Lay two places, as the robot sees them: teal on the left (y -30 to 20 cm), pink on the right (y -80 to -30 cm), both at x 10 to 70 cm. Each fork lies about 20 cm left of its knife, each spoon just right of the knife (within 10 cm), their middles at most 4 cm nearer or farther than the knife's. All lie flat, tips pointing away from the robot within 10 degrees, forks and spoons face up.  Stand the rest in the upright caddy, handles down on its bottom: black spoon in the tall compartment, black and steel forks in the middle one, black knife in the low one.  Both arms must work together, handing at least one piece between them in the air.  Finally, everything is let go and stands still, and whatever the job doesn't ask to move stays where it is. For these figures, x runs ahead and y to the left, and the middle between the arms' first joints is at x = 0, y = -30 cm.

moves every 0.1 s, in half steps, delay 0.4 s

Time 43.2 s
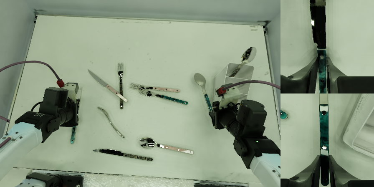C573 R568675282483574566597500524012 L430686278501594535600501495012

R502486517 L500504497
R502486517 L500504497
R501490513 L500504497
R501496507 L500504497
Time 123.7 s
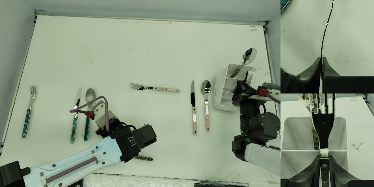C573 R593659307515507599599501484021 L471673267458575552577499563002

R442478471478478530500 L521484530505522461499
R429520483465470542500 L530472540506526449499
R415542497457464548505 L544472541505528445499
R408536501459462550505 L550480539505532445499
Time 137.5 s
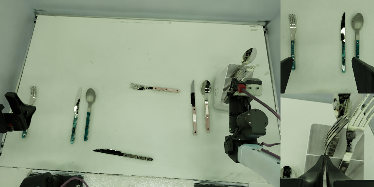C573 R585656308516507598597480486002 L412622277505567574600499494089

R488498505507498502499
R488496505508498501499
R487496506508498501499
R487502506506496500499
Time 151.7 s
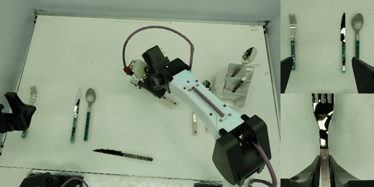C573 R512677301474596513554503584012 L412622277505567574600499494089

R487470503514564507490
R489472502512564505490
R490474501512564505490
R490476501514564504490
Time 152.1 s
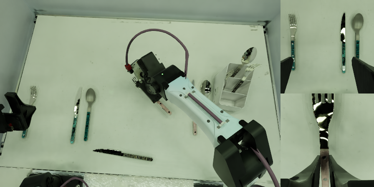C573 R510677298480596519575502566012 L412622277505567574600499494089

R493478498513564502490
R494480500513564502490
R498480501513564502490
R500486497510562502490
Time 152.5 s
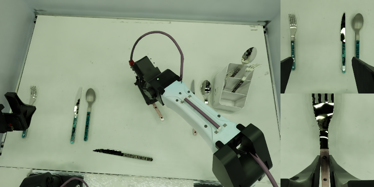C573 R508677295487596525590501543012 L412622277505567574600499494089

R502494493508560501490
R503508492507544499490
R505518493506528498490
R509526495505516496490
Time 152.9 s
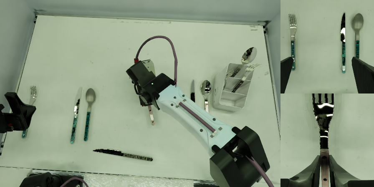C573 R505677294494595530599501517012 L412622277505567574600499494089

R507524502506510498490
R504522507509506498490
R504518510509504498490
R502518511509504498490
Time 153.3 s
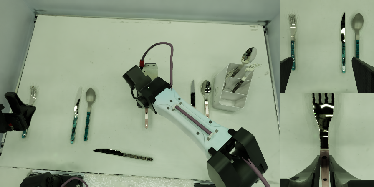C573 R504679291499595530600501498012 L412622277505567574600499494089

R503520513507502499490
R505524512506502498490
R506528510506502498490
R506522510505502496490
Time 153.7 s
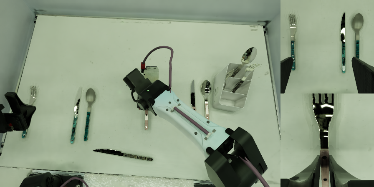C573 R504682290500595531600501496012 L412622277505567574600499494089

R506516510506502498490
R505508512506502498490
R505506512506502498490
R506506510506502498490
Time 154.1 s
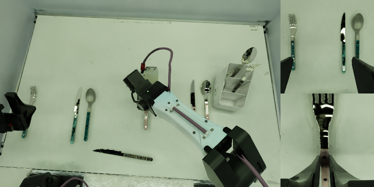C573 R504684291500595531600502496012 L412622277505567574600499494089

R506506510506502498490
R505506509506502498490
R505504506
R504502505
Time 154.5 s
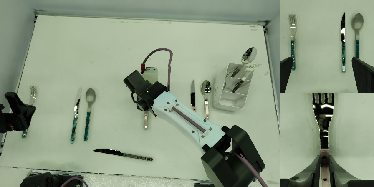C573 R504684291500595531600502495012 L412622277505567574600499494089

R503500503
hold
hold
hold
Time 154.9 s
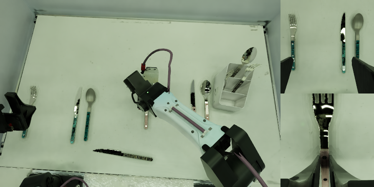C573 R505685292501594533600501495012 L412622277505567574600499494089

R500500500499500498519
R500500500499500498519
R500500500500500500517
hold
hold
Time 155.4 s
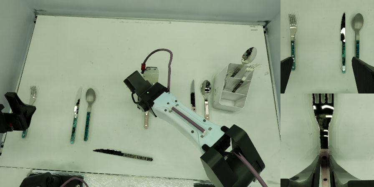C573 R505685292501594534600501495012 L412622277505567574600499494089

hold
hold
R499472498
R500444497
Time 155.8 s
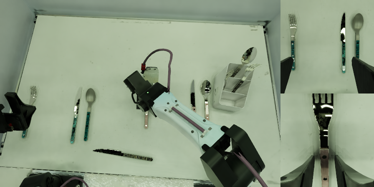C573 R505685292501594534600500495030 L412622277505567574600499494089

R494420484497492500500
R485400474499482498500
R479408458496466498500
R472424444495452497500
R472448434492444497500
R469464429490440495500
R469472426489438496505
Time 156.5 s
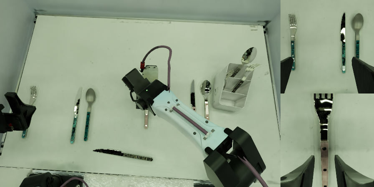C573 R504680291502595532600499497030 L412622277505567574600499494089

R470474423489436496505
R474478422488436495506
R477480419488436495500
R477482419488436495500
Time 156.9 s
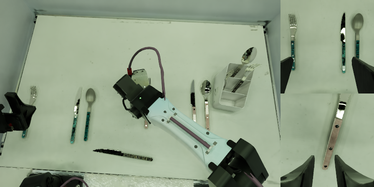C573 R500675283498595530598495520030 L412622277505567574600499494089

R478480418485436495500
R477478419486436496500
R477478422486436496500
R475478420486436496500
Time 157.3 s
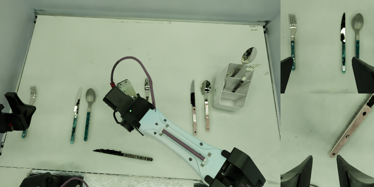C573 R494674274494597525588493547036 L412622277505567574600499494089

R475478420486436496500
R474478422486436496506
R473478427486438496506
R479478446489452499500
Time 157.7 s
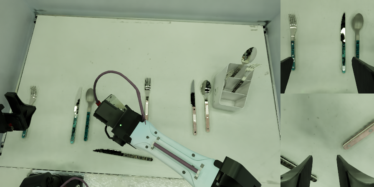C573 R490675263492598518571493570036 L412622277505567574600499494089

R480480453489458499500
R484486458489462499500
R484488458489464496500
R483492459489466496500
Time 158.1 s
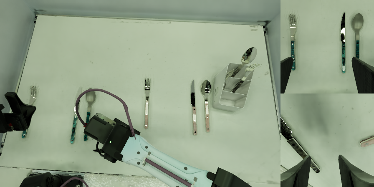C573 R487674253491599512549494587042 L412622277505567574600499494089

R485494462489470496500
R491494465489474496500
R494492468489478499500
R491490468489478499500
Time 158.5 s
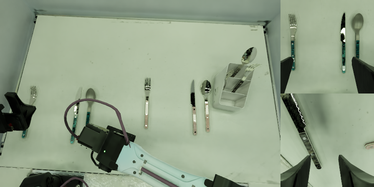C573 R484673249491599509535495594042 L412622277505567574600499494089

R489492470489478499500
R489492472492480499500
R493492477492486499500
R497492481492490499500
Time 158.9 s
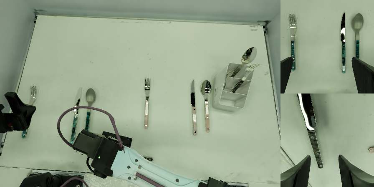C573 R483673246492599506525496597042 L412622277505567574600499494089

R498492486492492499500
R497492487492492499500
R497492487493492501500
R497494487493494501500
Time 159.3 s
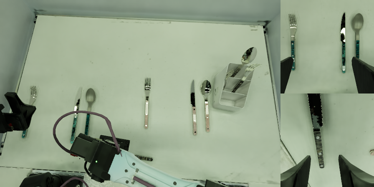C573 R482673244492600505520496598042 L412622277505567574600499494089

R501496489494496500500
R501496492
R499496496
hold
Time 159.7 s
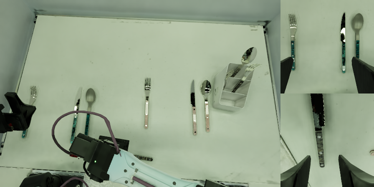C573 R482673243492600503518498598042 L412622277505567574600499494089

hold
hold
hold
R500516500
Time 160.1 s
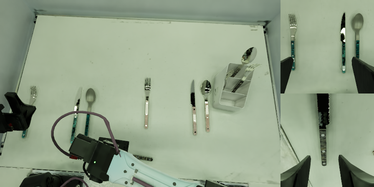C573 R482672242493600501516500599042 L412622277505567574600499494089

R500534497
R500548497501500502494
R503562495500500500494
R502554496
R497548500
R497542500
R500540500
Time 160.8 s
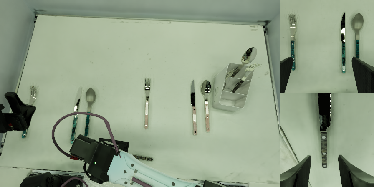C573 R482674241492600501516500599039 L412622277505567574600499494089

R503540500
R503538500
R502538499
R504536499
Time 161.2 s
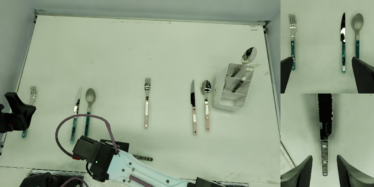C573 R482679241492600501516500599037 L412622277505567574600499494089

R504536499
R506530498
R504524499
R506520498
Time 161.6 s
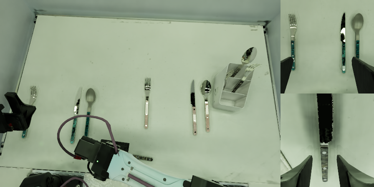C573 R481683241492600501516500599037 L412622277505567574600499494089

R506518498
R507518499
R509518498
R506516498
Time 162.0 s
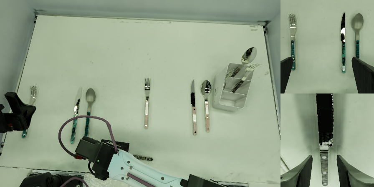C573 R481684241492600501516500599037 L412622277505567574600499494089

R503510500
R498504501
hold
hold
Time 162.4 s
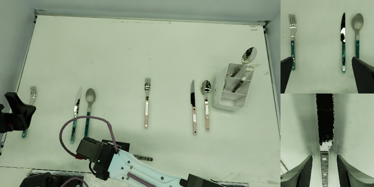C573 R482686241492600501516500599037 L412622277505567574600499494089

hold
hold
R503500500500500500464
R503500500500500500464
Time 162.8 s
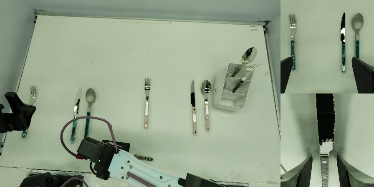C573 R482687241492600501516500599037 L412622277505567574600499494089

R503500500500500500477
R502500499500500500490
R502500499500500500490
R502500499500500500490
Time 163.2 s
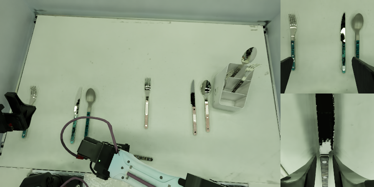C573 R482687241492600501516500599018 L412622277505567574600499494089

R502482499
R502464499
R502434499
R502404499
R497406500
R490418504502500506490
R494442502502500506490
R497458500
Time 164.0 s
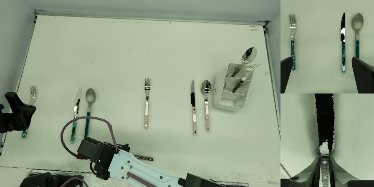C573 R483686241494600500515501599012 L412622277505567574600499494089

R496464501
R493464504
R490466504502500506490
R488470505502500506490
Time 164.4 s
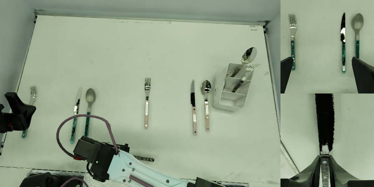C573 R483679241494600500515501599012 L412622277505567574600499494089

R494482502
hold
R503506497
R502508499
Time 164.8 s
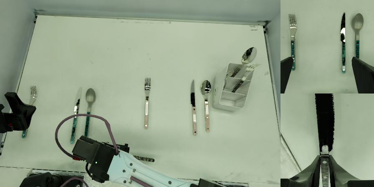C573 R482676241493600501515501599012 L412622277505567574600499494089

R502508499
R502508499
R502508499
R502508499
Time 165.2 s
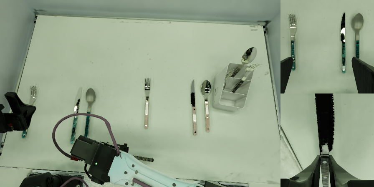C573 R482674241492600501515500599012 L412622277505567574600499494089

R500508500
R502508499
R500506500
R523498511508510506490
R548488524515518511490
R570476537523526517490
R567452555532530525490
R546450564534530529490
R547456568534530526490
R552468566534532523490
R552476559530528519490
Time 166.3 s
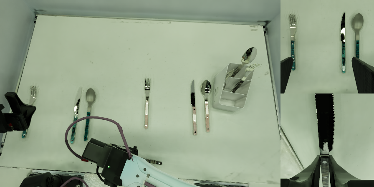C573 R491675240492600504521498598012 L412622277505567574600499494089

R557470562533530519490
R554462564535532522490
R550468560533530522490
R558466563534532521490
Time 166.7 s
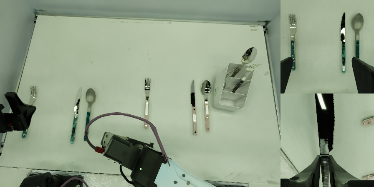C573 R501669246482597518534489593012 L412622277505567574600499494089

R560464565535532522490
R554468562533528519490
R560464562534530521490
R560462565535532522490
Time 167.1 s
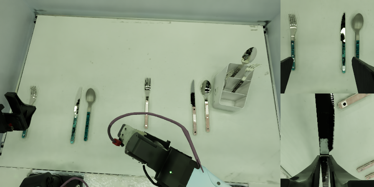C573 R510665251478592532547481586012 L412622277505567574600499494089

R556468560531528518490
R561464561534530518490
R562460565536530519490
R560466559533526516490
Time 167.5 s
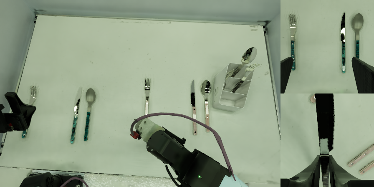C573 R520661257474585546559477577012 L412622277505567574600499494089

R564460561536528516490
R564458564536528516490
R557464559533524513490
R564458561534526515490
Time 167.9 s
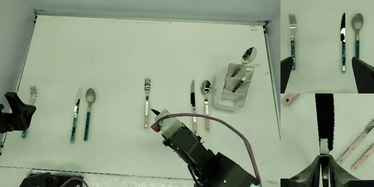C573 R530657262475577559572475564012 L412622277505567574600499494089

R563456562536524516490
R557458556533522516490
R559454558536522516490
R557452559537522518490
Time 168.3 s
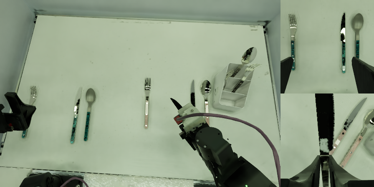C573 R541653268479568571582474550012 L412622277505567574600499494089

R553456554536520516490
R561452558536522516490
R560444559539520517490
R555446556537518515490
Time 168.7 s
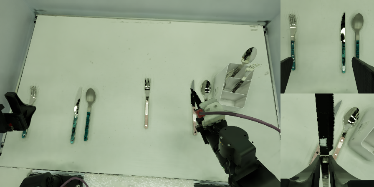C573 R551650274485557580590475535012 L412622277505567574600499494089

R561444558539520517490
R561442558541520517490
R558444553539520517490
R564442555540522518490
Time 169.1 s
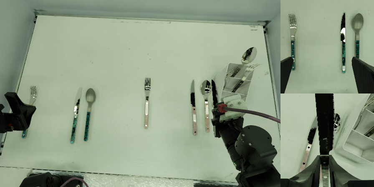C573 R561646279493547588596479519012 L412622277505567574600499494089

R559442555540520518490
R559442552539520517490
R555444547536520514490
R543446540535514512490
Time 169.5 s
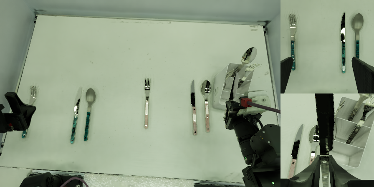C573 R572642285501536593599484505012 L412622277505567574600499494089

R538448534532512509490
R534452529531512508490
R530456525527510506490
R523460520524508503490
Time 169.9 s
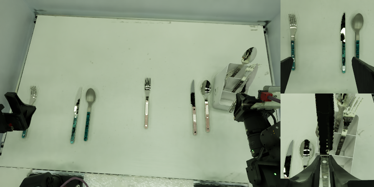C573 R580639290509527596599492493012 L412622277505567574600499494089

R524462519521508503490
R524464519520508501490
R527466519520508501490
R529464517521510503490
